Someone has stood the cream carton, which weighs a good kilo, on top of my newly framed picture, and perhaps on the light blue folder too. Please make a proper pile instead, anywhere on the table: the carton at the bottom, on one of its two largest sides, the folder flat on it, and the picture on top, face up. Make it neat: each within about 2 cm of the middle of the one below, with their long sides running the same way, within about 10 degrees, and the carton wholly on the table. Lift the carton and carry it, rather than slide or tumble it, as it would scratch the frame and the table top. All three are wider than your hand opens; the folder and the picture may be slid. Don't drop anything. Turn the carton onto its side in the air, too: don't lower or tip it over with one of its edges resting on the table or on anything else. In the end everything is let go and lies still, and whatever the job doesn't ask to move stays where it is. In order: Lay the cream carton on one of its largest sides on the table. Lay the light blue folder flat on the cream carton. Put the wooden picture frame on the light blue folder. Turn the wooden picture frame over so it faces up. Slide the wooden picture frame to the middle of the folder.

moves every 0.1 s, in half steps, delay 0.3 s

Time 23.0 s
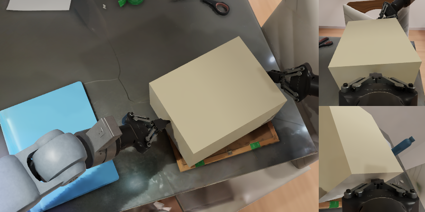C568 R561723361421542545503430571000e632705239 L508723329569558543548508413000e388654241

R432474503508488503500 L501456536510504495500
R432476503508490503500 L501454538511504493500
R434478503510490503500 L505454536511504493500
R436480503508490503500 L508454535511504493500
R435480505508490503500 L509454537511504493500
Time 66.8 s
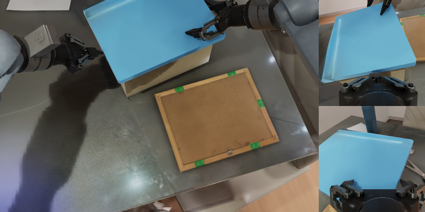C568 R523721397435567535558515580104e594647286 L465722373556572541534524409000e396654257

R492502493 L506498500
R500500498 L498498500500500500500
R508496503500500500500 L492496497
R510496505 L490496497
R512486505 L490484497
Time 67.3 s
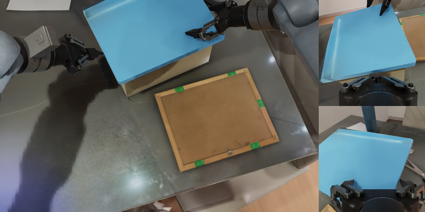C568 R523721397435567535558515580102e594649286 L465722373556572540534524409000e396654257

R512474507 L492472497
R510476507 L494474500
R510478507 L496476500
R510478503 L494474498
R512472507 L490468499
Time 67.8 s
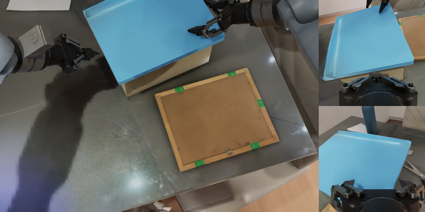C568 R524719398435567535558515580101e594648286 L463720372556572540534524409000e395653256

R514472507 L490468497
R514476507 L492472497
R508486505 L498482500
R504494502 L500490502
L500496502
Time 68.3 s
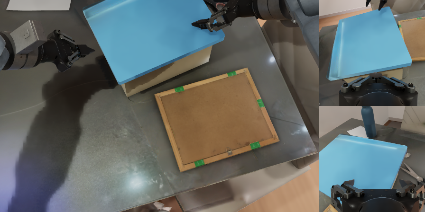C568 R526713398435567535558515580101e594645285 L461714371556572540534524409000e394651254

L500496502
L500494502
L500494502
L500496502
hold
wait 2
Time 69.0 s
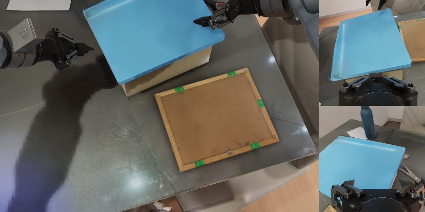C568 R527712399435567535558515580101e595645285 L461713371557572540534524409000e394651254

R510502497 L507492492
R520502495 L513486487500504500500
R527502494 L519480483500508500500
R525502494 L519482483500506500500
R521502487 L521486482500506498500
R517504481 L520492477500506500500
R518504479 L520494477500506500500
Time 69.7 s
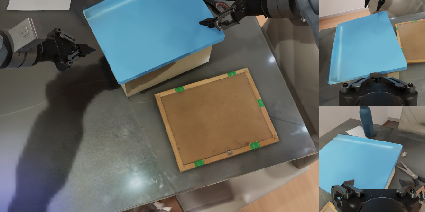C568 R531712398435568535559515580101e598644284 L463710369557572539532524408000e394650253

R516504477 L522492478500506500500
R516504479 L522494478500506500500
R516504479 L522492480500508500500
R516504479 L520494479500506500500
R516504479 L517498481502506500500
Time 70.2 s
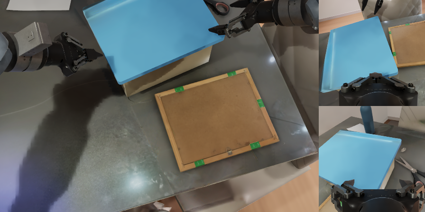C568 R537713393435568535558515580101e606641281 L468708364559572536527524407000e393650251

R516506479 L520504479500506500500
R516506477 L520506479500506498500
R516506477 L520508477500506498500
R514506477 L520510477500506500500
R514508477 L522510478500508500500
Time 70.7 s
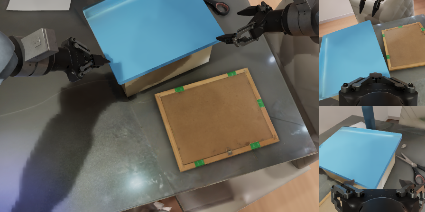C568 R541714388435567535558515580101e614639277 L473707359561572533522524406000e392650250

R516508477 L522510478500506500500
R516506479 L518512477498506500500
R514506479 L518516477498506500500
R514508477 L518520479500506500500
R514510477 L518520477500506500500
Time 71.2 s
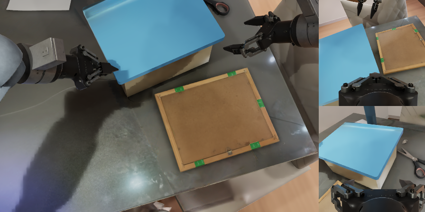C568 R545715381435567534558515580101e620638273 L477708354563572530518525405000e392650249

R514510477 L518520479498506500500
R514508477 L518518479498508500500
R516508477 L518520479500508500500
R514508479 L520520477500506500500
R514508479 L520520477498506500500
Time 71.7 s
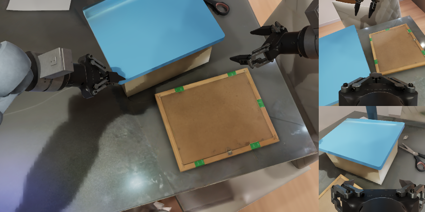C568 R549717375435567534558515580101e626637269 L481712350564572527513524404000e392651249

R514510479502500498495 L518520479498506500500
R514512479502500498495 L515522481500506500500
R512512477 L518524479500508500500
R512512477e524512480 L518522479500508500500
R514510479e524514478 L517522481498506500500
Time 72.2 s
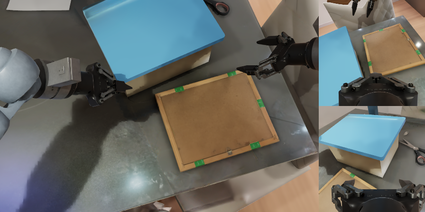C568 R553719370435568535558515580099e632637264 L485715346565572524509524403000e392652249

R510510477 L519522481498506500500
R512512477 L520524479500508500500
R512512479 L518524479500508500500
R512514479 L515524481498506500500
R512514479 L517524481498506500500
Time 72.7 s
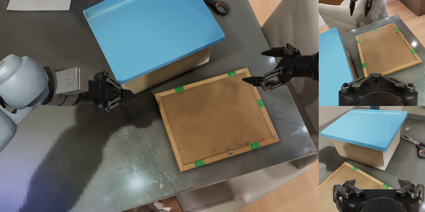C568 R557722363435568535558514580097e637638259 L489720342567572520503524403000e392653250

R512516479 L517524481500506500500
R511516481 L515524481500506500500
R511516481 L515524481500508500500
R512516479 L517526481498508500500
R512518479 L515526481498506500500
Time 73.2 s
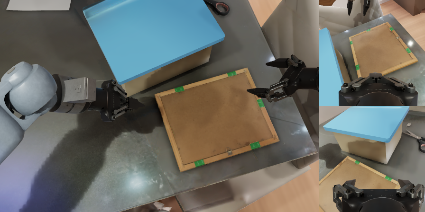C568 R560726358435568535558514580097e641639255 L492725338567572517499524403000e393654251

R510518479e518516479 L513524483500506500500
R509520481e515518481 L513524483500506500500
R507518482 L515526483498506500500
R507518482 L515526481498508500500
R509520483 L515526483500508500500
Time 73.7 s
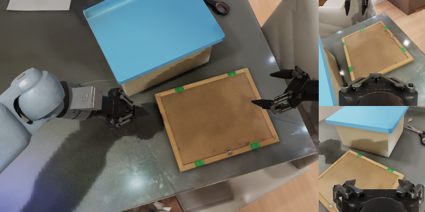C568 R563730352435568535558514580097e644641250 L495730335568572514494525403000e393655252

R509524483 L511526487
R509524483 L511526485498506500500e507494511
R507522482502500500500 L513524483498506500500e507492513
R507518484 L511520491500504500500
R505514488 L507514492
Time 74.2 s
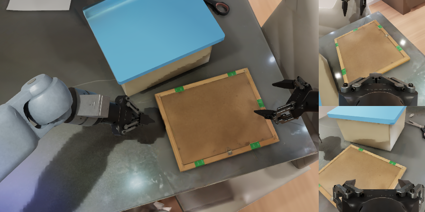C568 R565735348435568535558514580097e647643247 L498736331569572510488524404000e394656254

R505514492 L507516490500504500500
R504516494 L507518490500504500500
R504518494 L507518490498504500500
R504516494 L507516490
R504514494 L505514492500504500500
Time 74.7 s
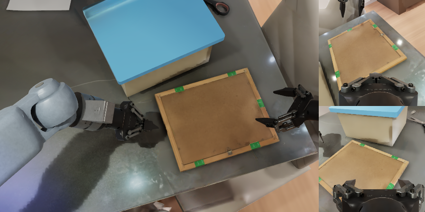C568 R566738344435567535557514581097e648645245 L501740329569572508485524404000e396656256

R502512496 L505514492e505490510
R502512496 L505514492e507488511
R502510496e504512494 L504508494500502500500
R504510496 L506508494
R502508498 L506508494498504498500
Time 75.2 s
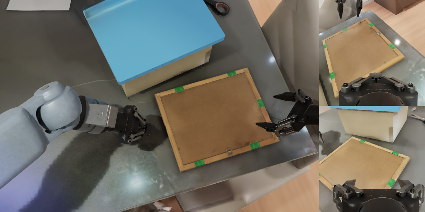C568 R567742342435567535557514581097e649646245 L502743328569572506483524405000e397656258

R500508498 L504510494
R502508498 L502512494
R502510498 L505512492
R502510498 L505512492500502500500
R504510498 L507512490
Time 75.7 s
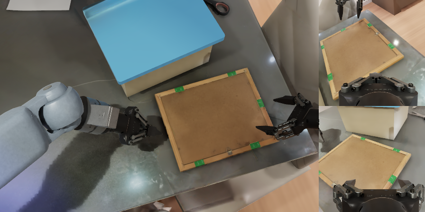C568 R567744341435567535557514581097e649648244 L503745327569572504481524405000e398655259

R504510498 L507510490500504500500
R504510496 L507510490e507492511
R502506498 L504508494e505492508
hold
hold
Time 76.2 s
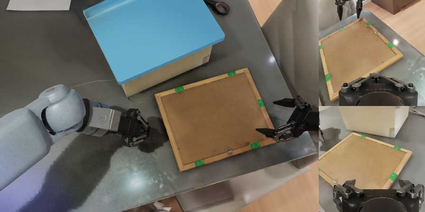C568 R568746340435567535557514581097e649648244 L504747326569572504480524405000e398656259

hold
hold
hold
hold
R500512500 L502512500
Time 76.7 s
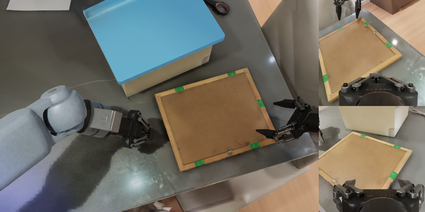C568 R568746340435567535558514581097e649649243 L504747326569572503479524405000e399655260

R498524500 L502522500
R498530500 L502532496
R498530500 L502534496
R500528500 L502530498
R498522500 L502524498
